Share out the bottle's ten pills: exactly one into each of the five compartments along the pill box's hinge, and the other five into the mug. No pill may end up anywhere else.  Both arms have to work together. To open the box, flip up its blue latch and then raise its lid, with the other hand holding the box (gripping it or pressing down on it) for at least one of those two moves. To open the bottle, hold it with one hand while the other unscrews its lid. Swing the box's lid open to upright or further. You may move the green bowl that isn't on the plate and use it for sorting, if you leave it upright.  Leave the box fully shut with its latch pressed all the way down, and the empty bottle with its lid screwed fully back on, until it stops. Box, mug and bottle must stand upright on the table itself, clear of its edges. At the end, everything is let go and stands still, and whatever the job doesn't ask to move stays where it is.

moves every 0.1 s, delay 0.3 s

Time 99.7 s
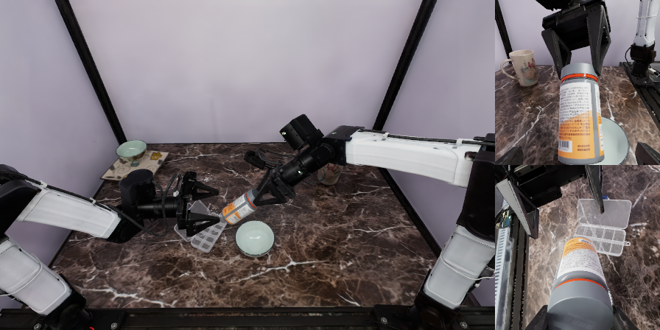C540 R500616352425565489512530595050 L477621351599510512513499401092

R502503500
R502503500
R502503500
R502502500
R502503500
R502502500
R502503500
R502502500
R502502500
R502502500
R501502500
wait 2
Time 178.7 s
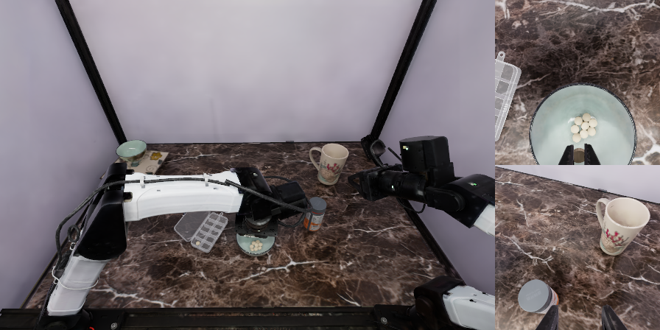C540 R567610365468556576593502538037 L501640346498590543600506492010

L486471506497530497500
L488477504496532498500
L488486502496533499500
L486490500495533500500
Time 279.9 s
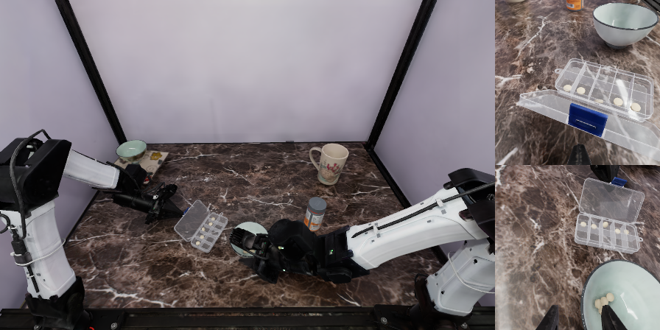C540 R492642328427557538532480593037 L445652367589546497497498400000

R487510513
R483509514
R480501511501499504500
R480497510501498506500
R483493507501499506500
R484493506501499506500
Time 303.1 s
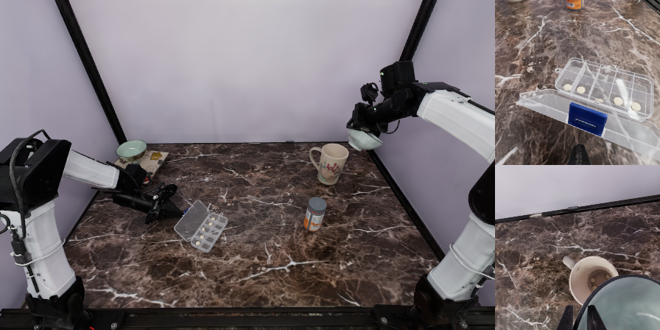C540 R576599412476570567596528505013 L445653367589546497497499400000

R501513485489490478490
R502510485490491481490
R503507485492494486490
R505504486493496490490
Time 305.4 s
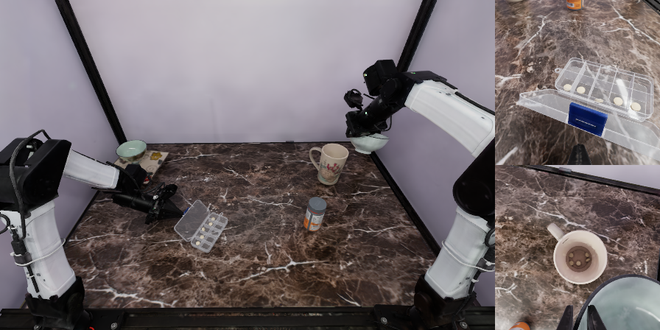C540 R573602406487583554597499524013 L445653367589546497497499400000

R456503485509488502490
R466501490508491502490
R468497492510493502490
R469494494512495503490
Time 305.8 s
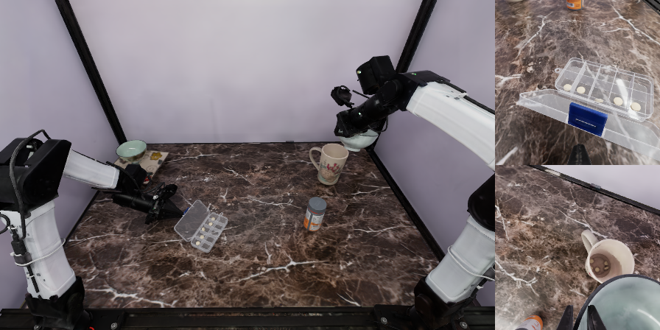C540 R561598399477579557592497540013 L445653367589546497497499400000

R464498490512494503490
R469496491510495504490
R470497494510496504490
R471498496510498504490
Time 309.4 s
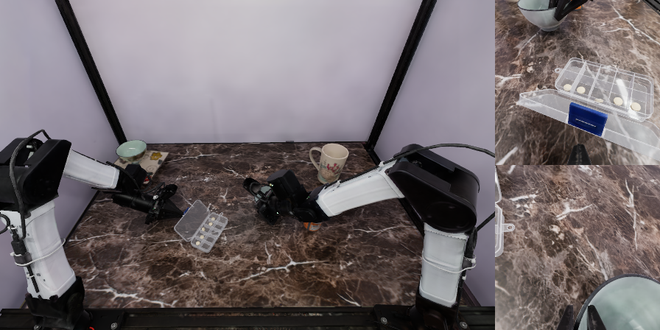C540 R502651376448564556558478579013 L445653367589546497497499400000

R497503496501498503490
R497503495500498502490
R497503495
R497503495
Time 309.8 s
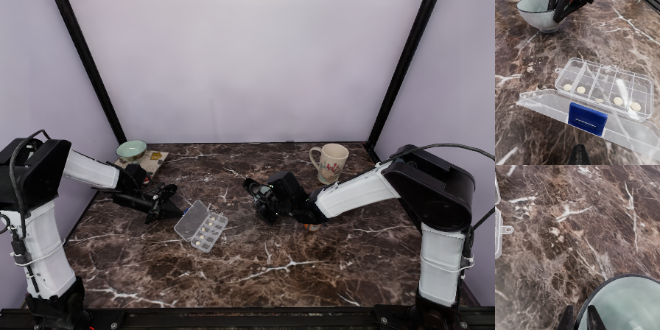C540 R501652376447563557558478578013 L445653367589546497497499400000

R497503495
R498503496
R499503497
R499503497
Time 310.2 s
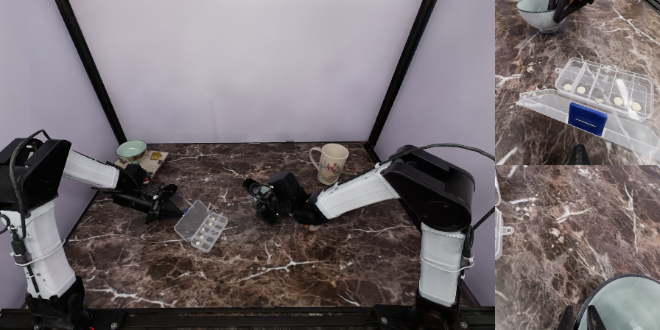C540 R501652376446562557558478578013 L445653367589546497497499400000

R500503498
R500503498
R501503498
R501503498
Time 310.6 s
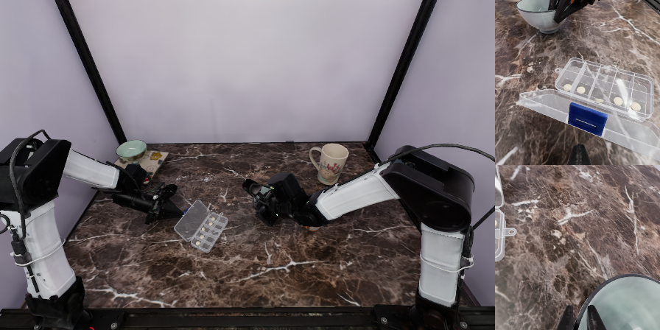C540 R501652376445561558557477579013 L445653367589546497497499400000

R501503498
R501503498
R501503498
R501503498
R501503498
R501503498
R501503498
R501503498
R501503499
R501503498
R501503498
R501503498
R501503499499500500518
R501502499499500500518
R501502499499500500517
R502498503
R502498504503501499500
R502498504503501499500
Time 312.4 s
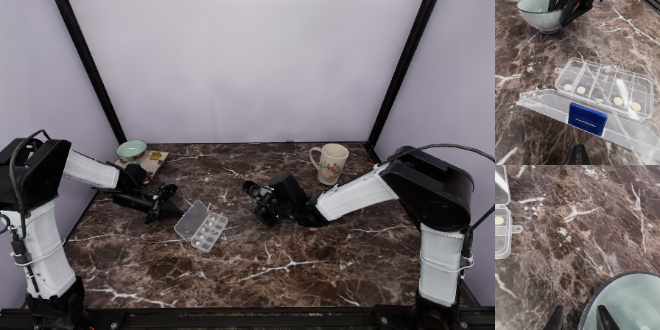C540 R500653375444562555556480580029 L445653367589546497497499400000

R502498504503501499500
R501498504
R501498503
R500480504505501502500
R499462506507501506500
R498451506508501508500
R497440505509501510500
R489448492506498512505
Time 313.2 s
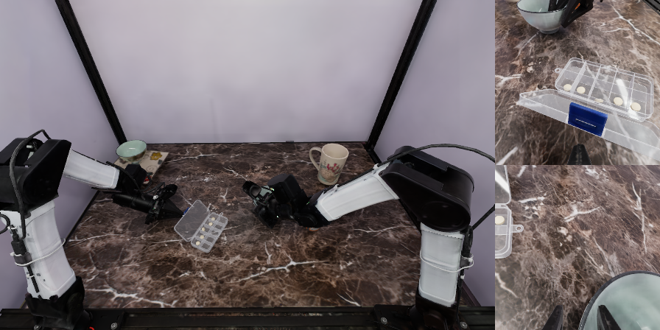C540 R501653375444562555556480580030 L445653367589546497497499400000

R482463478502494513505
R483478476500494510500
R482491474498494510500
R481493476497494511500
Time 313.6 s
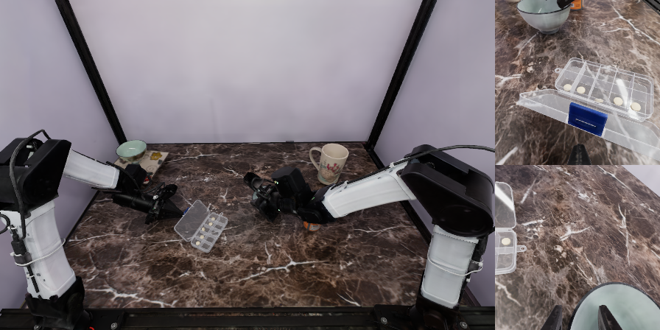C540 R500643374440555558557479579033 L445653367589546497497499400000

R478498474496493512506
R475503470494492511506
R473506467493491512509
R473508464492491512506
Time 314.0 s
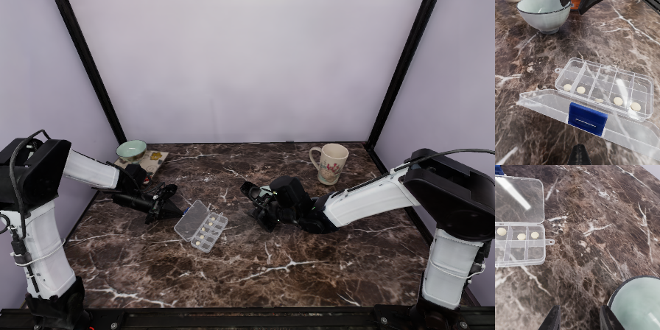C540 R497646366436556553553483583035 L445653367589546497497499400000

R473505465492491512500
R476498474494493512500
R475496486496495511500
R476496494498497510500
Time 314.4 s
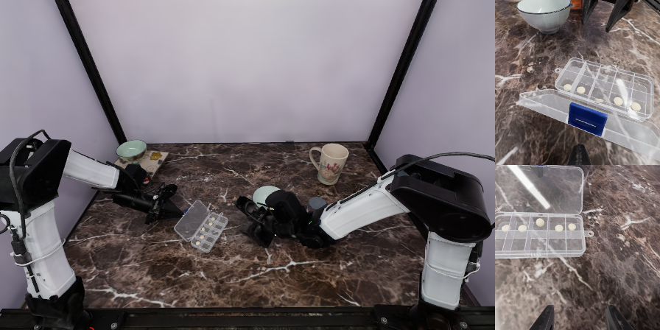C540 R492652355430557543547492588045 L445653367589546497497499400000

R476498498498497509500
R475495499499497509500
R475484502500498510500
R475480504501498510500
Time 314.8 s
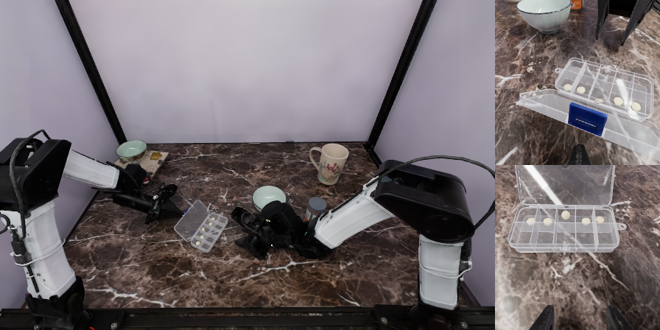C540 R488658349427557537543498590045 L445653367589546497497499400000

R477483504501498509500
R477485505501499509500
R478487505501499508500
R479488505501499507500
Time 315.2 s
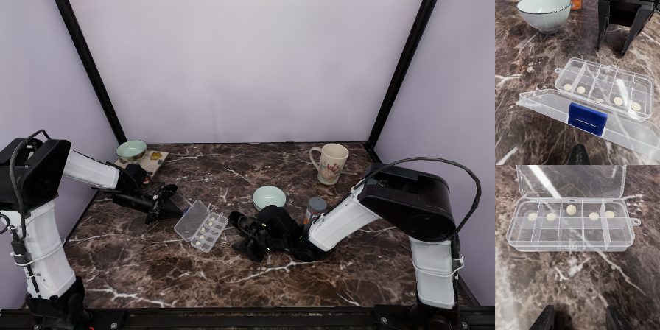C540 R486661349426557535543499590045 L445653367589546497497499400000

R481489504501499506500
R485489503500499506500
R488489502500499505500
R489489501500499504500
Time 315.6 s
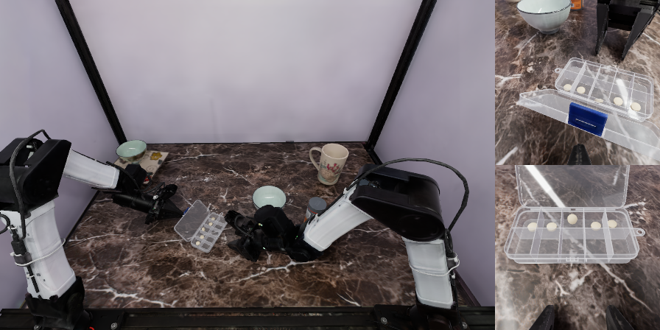C540 R483661350424555536543500590045 L445653367589546497497499400000

R489489501500499504500
R489489501500499504500
R490490501500499504500
R493491500500499504500
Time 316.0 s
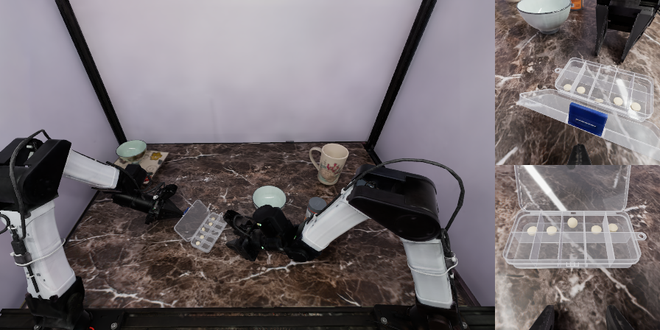C540 R482661351424554536543500590045 L445653367589546497497499400000

R496494500
R498496500
R498496500
R498496501
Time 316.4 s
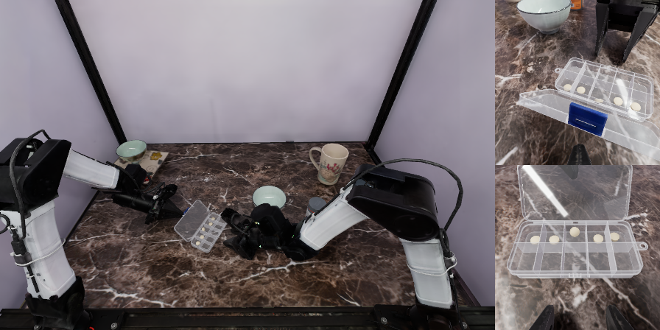C540 R480659351423552535542501591045 L445653367589546497497499400000

R499497501
R499498501
hold
hold
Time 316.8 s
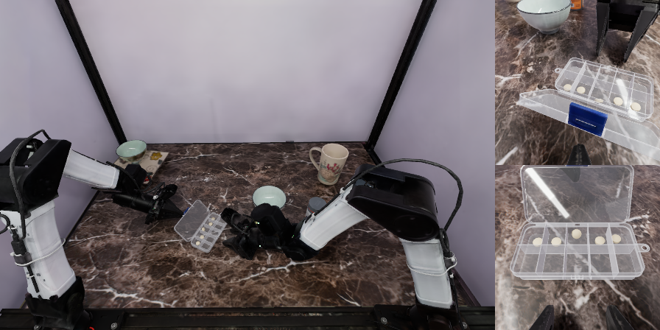C540 R479659351422552535542502591045 L445653367589546497497499400000

hold
hold
R497507500500500498500
R493513501
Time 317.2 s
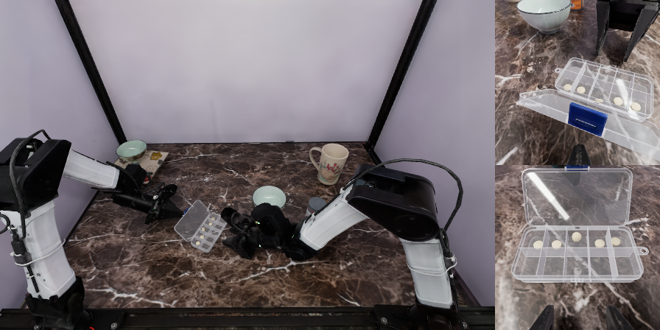C540 R479658351421551535542502591045 L445653367589546497497499400000

R490513502
R490512503
R491504505 L509499496
R492502505 L517497493
R496501503 L521494491
R499502501499501498500 L520488493
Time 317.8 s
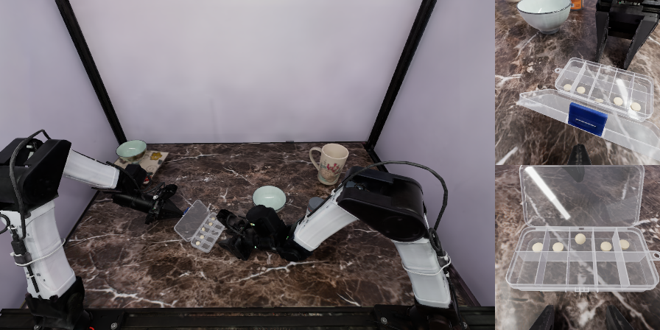C540 R475661351421551535541502591045 L445653367589546497497498400000

R503505499499501497500 L517487497503499500500
R503506499499501497500 L516489497503498501500
R503506499499500497500 L518493494
R503506499499500497500 L520496494
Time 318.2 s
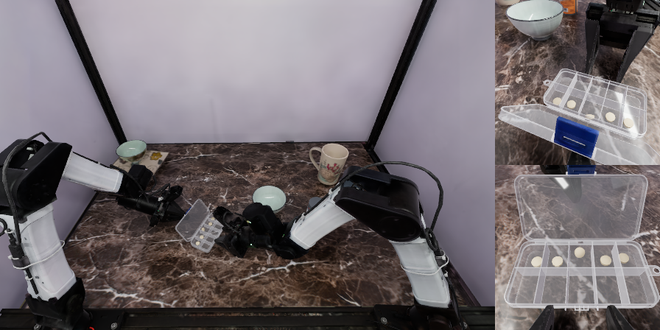C540 R473659353420549535541502591045 L450651364589545495496497400000

R503506499499500497500 L519497496
R503506500499501497500 L519499497
R503505500499501497500 L519500497
R503504500 L519502496502498501500
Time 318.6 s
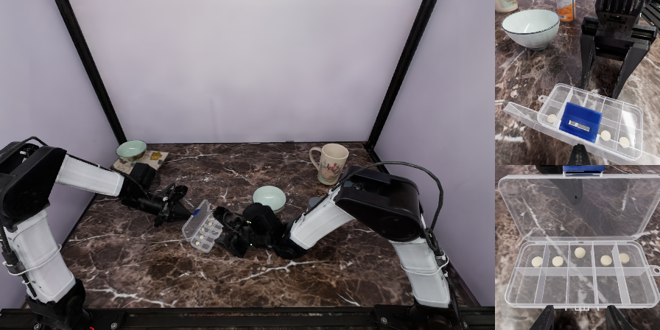C540 R473659352420549535541502591045 L455649362589545495496498400000

R501502500 L519505497502498501500
L518507498503498500500
L514510500503497500500
L512513501503497500500
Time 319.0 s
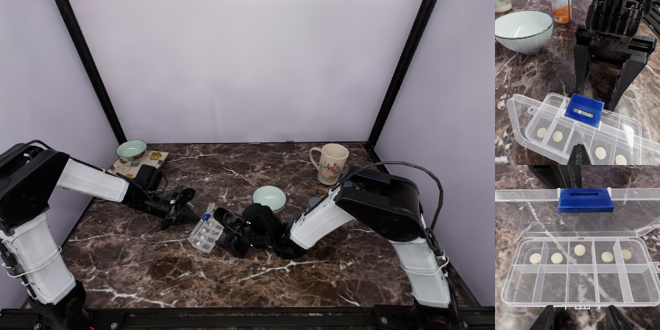C540 R474661352421551534541502591045 L460649359589546494495496400000

L508516503502497501500
L506519504
L503518504
L500516503
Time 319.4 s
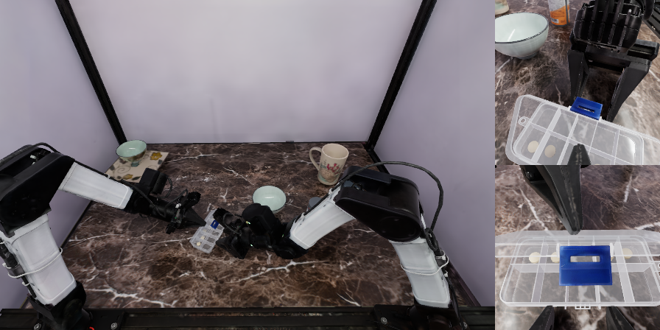C540 R474661352422552534541502591045 L464651357589545496496498400000

L497518501499498504500
L494521499497497507500
R505489498501500502500 L491526497496496510500
R510479496502500504500 L489529495494495512500
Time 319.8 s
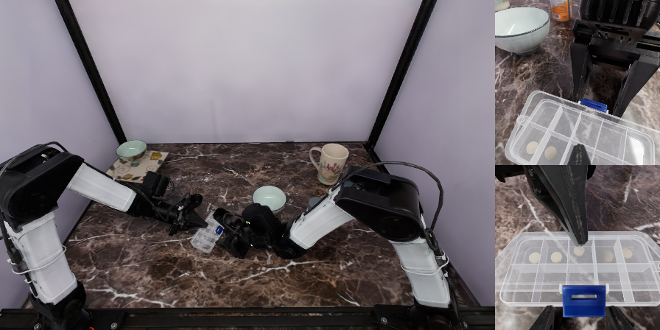C540 R474661352422552534541502591045 L465653358589545496497498400000

R511480496502500503500 L490526495495496511500
R516477493502500504500 L492523495495497509500
R516477493502500504500 L492523495495497509500
R516483493501500503500 L492523495495497509500
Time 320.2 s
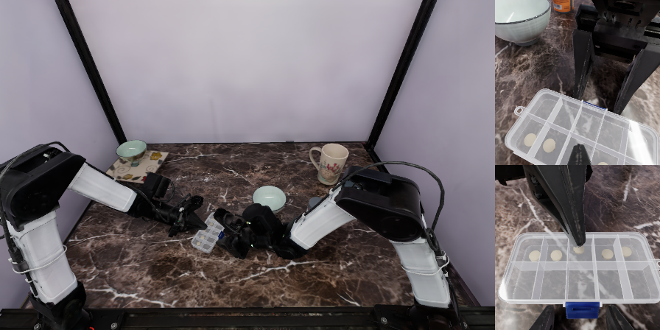C540 R475661352422552534541502591045 L464656358588548497499497400000

R510492496501500502494 L492523496496497509500
R505498499501500501494 L492522496496497508500
R504504499500500501495 L493521496496497508500
R505507499 L493521496496497508500
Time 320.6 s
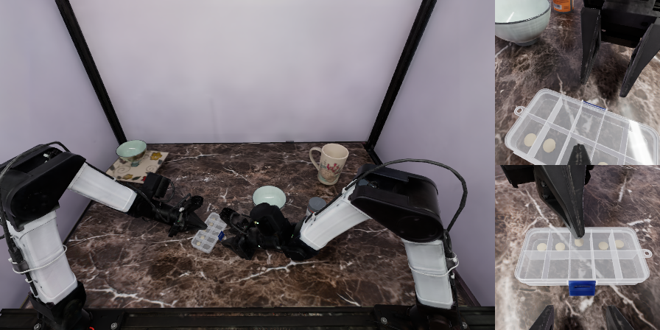C540 R479657350421551535541502591044 L464656358588548497499497400000

R505509499500500500500 L493521496496497508500
R503512499499500499491 L493521496496497508500
R502515500499500498491 L493521496496497508500
R500515501499500499494 L493521496496497508500
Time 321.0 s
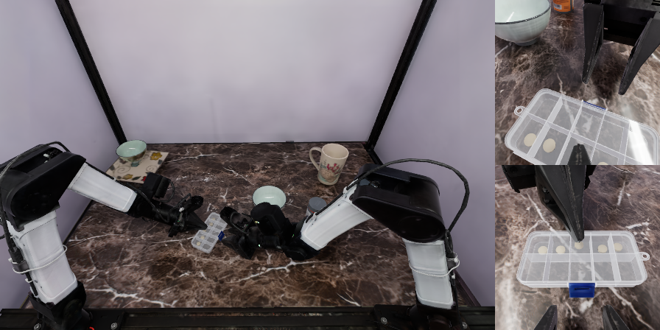C540 R478656350421550535541502591039 L464656358588548497499497400000

R499511501 L493521496496497508500
R498504502500500501470 L493521496496497508500
R498499502501500502470 L493521496496497508500
R499499502501500501484 L493521496496497508500
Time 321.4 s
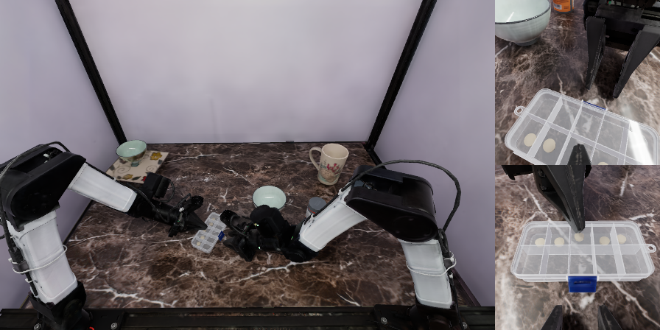C540 R479660350422552534541502591031 L464656358588548497499497400000

L493521496496497508500
L493521496496497508500
L493521496496497508500
L493521496496497508500
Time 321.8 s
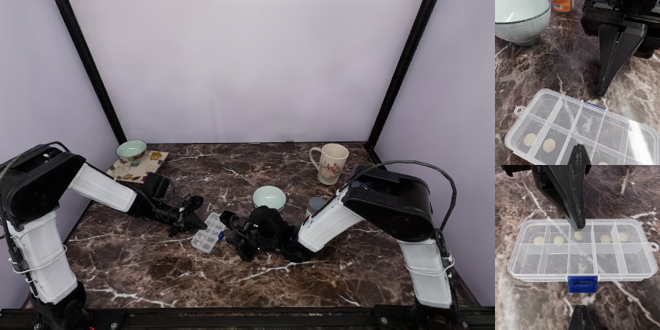C540 R478661350422552534541502591000 L464656358588548497499497400000

L493521496496497508500
L493521496496497508500
L493521496496497508500
L493521496496497508500
L493521496496497508500
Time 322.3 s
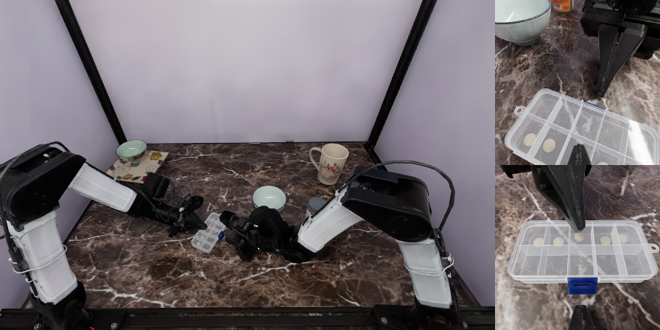C540 R478661350421551535541502591000 L464656358588548497499497400000

L493521496496497508500
L493521496496497508500
R499503502 L493521496496497508500
R496505503499499499500 L493521496496497508500
R496505503 L493521496496497508500
R496505501499499498500 L493521496496497508500
R498507500498499497500 L493521496496497508500
R498508500498499496500 L493521496496497508500
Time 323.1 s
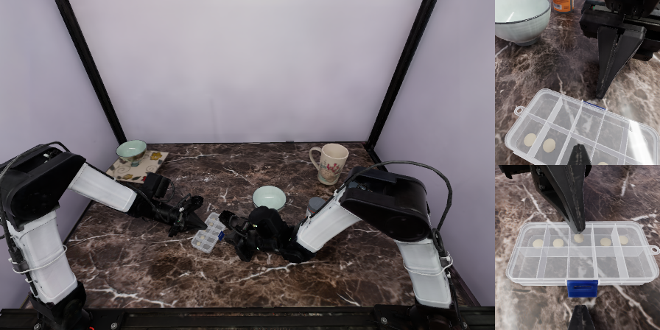C540 R477661350421551535541502591000 L464656358588548497499497400000

R498510499497499495500 L493521496496497508500
R499511499497499495500 L493521496496497508500
R498510499498499496500 L493521496496497508500
R500510498498499496500 L493521496496497508500
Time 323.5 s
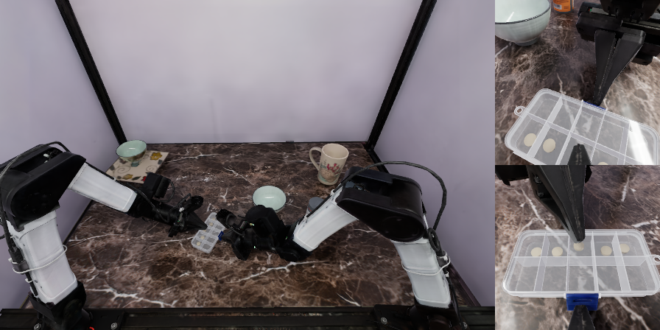C540 R475661351421551535541502591000 L464656358588548497499497400000

R500510498498499496500 L493521496496497508500
R501510498498499496500 L493521496496497508500
R501510498498499497500 L493521496496497508500
R501510498498499497500 L493521495496497508500
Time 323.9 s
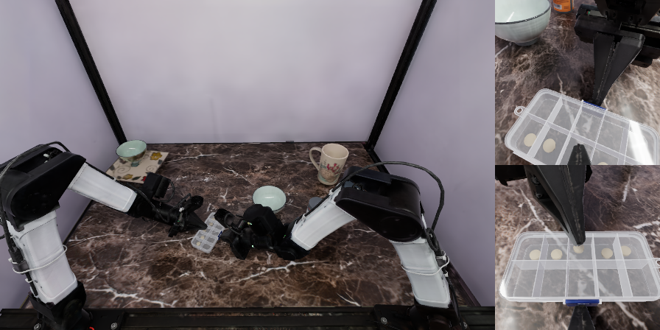C540 R474661352421551535541502591000 L464656358588548497499497400000

R501510498498499497500 L493521495496497508500
R501510498498499497500 L493521495496497508500
R501510498498499497500 L493521495496497508500
R501494499500499500500 L493521495496497508500
R501479500502500504500 L493521495496497508500
R508474496502500504514 L496509498498498505500
R515470493502500504506 L498497500501499502500
R524467490500500501535 L499488501502499501500
R526468489499500498527 L500479502502500500500
